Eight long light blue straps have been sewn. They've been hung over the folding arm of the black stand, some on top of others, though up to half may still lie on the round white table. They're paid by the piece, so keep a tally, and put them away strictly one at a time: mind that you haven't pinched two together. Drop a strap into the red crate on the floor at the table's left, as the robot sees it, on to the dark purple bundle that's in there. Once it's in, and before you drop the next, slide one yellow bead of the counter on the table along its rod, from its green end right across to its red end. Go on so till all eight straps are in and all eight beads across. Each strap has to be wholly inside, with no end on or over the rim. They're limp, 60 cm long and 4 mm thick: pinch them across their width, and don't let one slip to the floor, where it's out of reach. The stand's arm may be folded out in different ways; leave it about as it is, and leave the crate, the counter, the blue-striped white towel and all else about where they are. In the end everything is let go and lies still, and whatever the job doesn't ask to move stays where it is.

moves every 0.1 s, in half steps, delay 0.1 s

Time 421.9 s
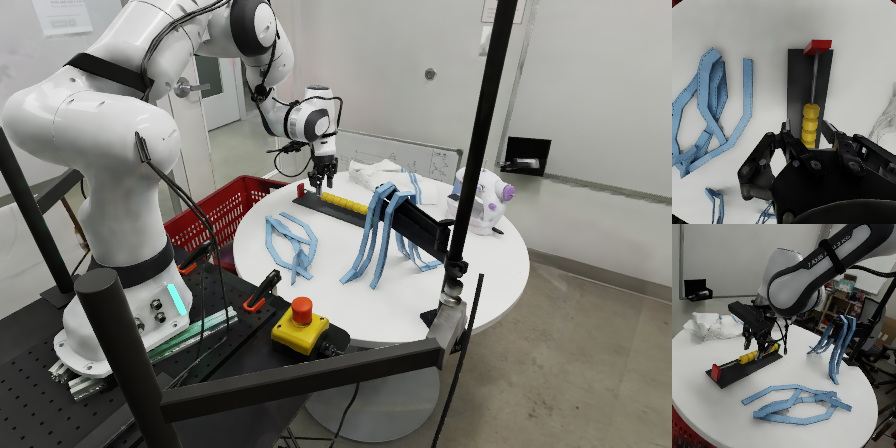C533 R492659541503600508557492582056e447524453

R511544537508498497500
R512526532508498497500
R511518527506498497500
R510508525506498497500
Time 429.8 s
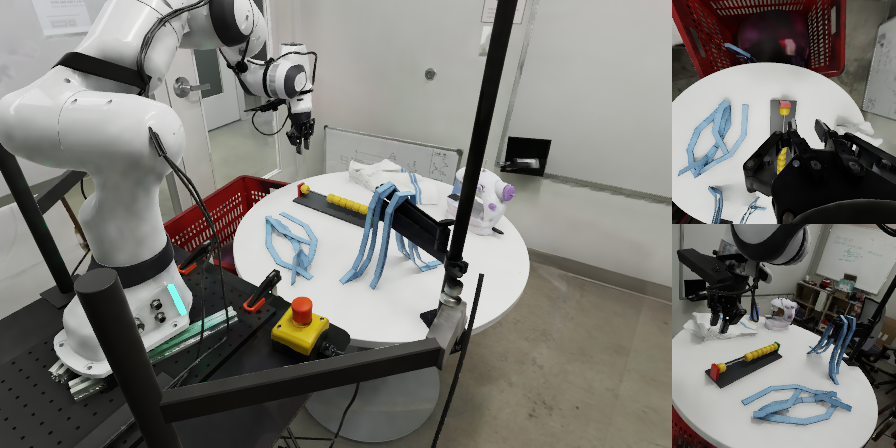C533 R473628567503599513551487585037e436518454

R529352401489454496500
R546366380489452496500
R566400348489450498500
R579426326489448498500
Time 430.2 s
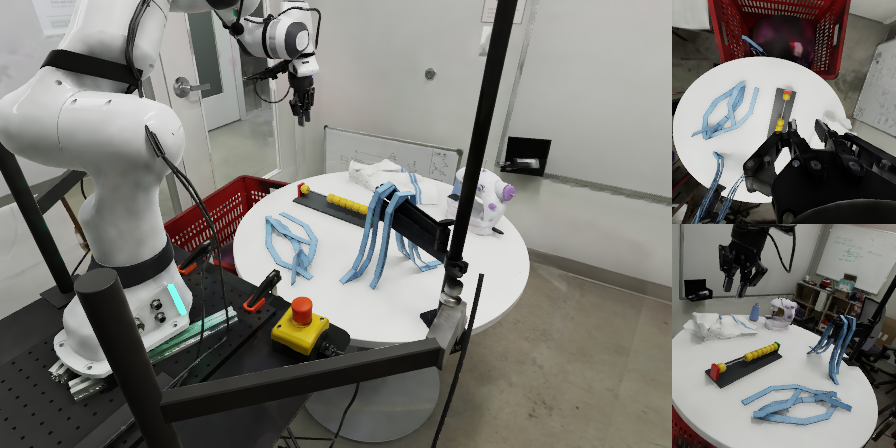C533 R477603559502599511536489593037e436502445

R584464310491446497500
R581488303491444497500
R576506302491444497500
R573512306493444497500
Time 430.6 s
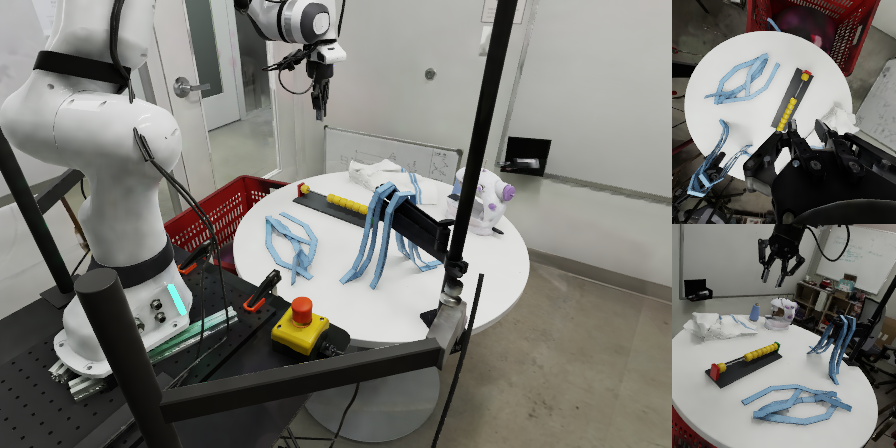C533 R492594537500600507517493598037e440489432

R574512312497444496500
R575512316497444494500
R575510318499444494500
R576510320499446494500
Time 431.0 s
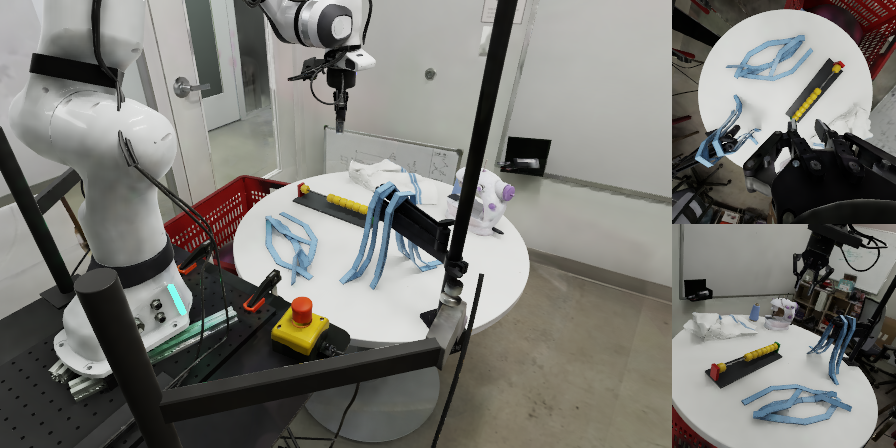C533 R506595512497600503496497600037e443482421

R576510320499448494500
R578510322499448492500
R578510324499452492500
R577510326499454492500
